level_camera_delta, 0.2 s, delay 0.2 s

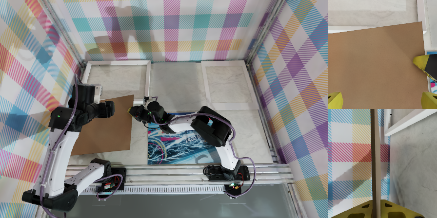R -195 813 451, -90 23 36, 25 97 3, 3. L -281 655 389, 0 78 63, 100 0 1, 70. Camera 951, -2 87 50, 100 2 0

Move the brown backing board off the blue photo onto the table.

R517551498498501498497 L500500500500500500499
